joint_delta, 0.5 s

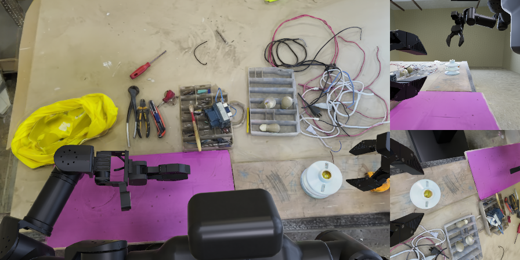R joints 64 -50 -73 -136 -18 31 87, 255 -407 226, 16 43 -89, 94 -34 0, 84. L joints -16 55 -27 -99 -49 -67 2, 295 69 165, 0 -98 -18, 0 18 -98, 49. Camera -2 58 1188, 39 -2 -92, -8 -100 -1

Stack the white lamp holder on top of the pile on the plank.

done
